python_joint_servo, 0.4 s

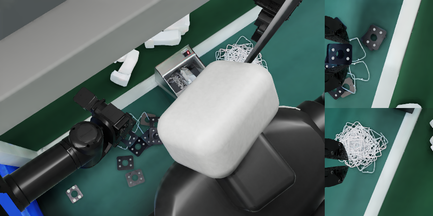R joints -77 -84 90 -113 -103 72 -20, 287 -410 115, 0 0 -100, 39 -92 0, 11. L joints -71 49 -109 -124 150 -11 69, 281 113 52, 0 -2 -100, 27 -96 1, 44. Camera 73 110 1128, 19 -13 -97, -57 -82 0
right.servo_j([-1.337, -1.468, 1.566, -1.965, -1.802, 1.256, -0.348])
right.gripper.move(0.011)
left.servo_j([-1.243, 0.848, -1.897, -2.161, 2.610, -0.187, 1.212])
left.gripper.move(0.044)

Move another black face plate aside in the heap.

left.servo_j([-1.207, 1.017, -1.969, -2.262, 2.523, -0.151, 1.144])
left.gripper.move(0.033)
